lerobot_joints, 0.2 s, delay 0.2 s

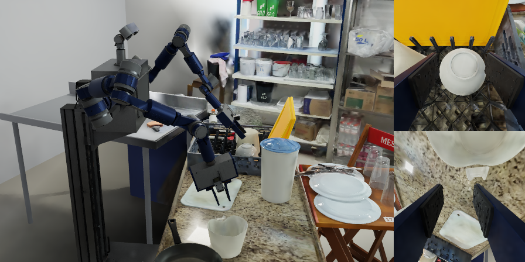R joints 23 46 -47 -88 -65 -42 -78, 474 -435 167, 25 24 -94, -91 -26 -31, 35. L joints -52 112 97 -116 36 21 127, 544 247 169, 67 -4 -74, -6 -100 0, 55. Camera 521 -1774 918, -10 93 -34, 99 11 0
{"right_j1.pos": 22.8, "right_j2.pos": 45.9, "right_j3.pos": -46.6, "right_j4.pos": -88.3, "right_j5.pos": -65.0, "right_j6.pos": -41.8, "right_j7.pos": -78.2, "right_grip.pos": 41, "left_j1.pos": -51.9, "left_j2.pos": 112.3, "left_j3.pos": 96.9, "left_j4.pos": -115.7, "left_j5.pos": 36.5, "left_j6.pos": 21.4, "left_j7.pos": 127.1, "left_grip.pos": 64}

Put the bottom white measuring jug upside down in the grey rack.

{"right_j1.pos": 22.2, "right_j2.pos": 38.1, "right_j3.pos": -47.4, "right_j4.pos": -88.7, "right_j5.pos": -75.0, "right_j6.pos": -50.8, "right_j7.pos": -83.0, "right_grip.pos": 41, "left_j1.pos": -51.9, "left_j2.pos": 112.3, "left_j3.pos": 96.9, "left_j4.pos": -115.7, "left_j5.pos": 36.5, "left_j6.pos": 21.4, "left_j7.pos": 127.1, "left_grip.pos": 64}
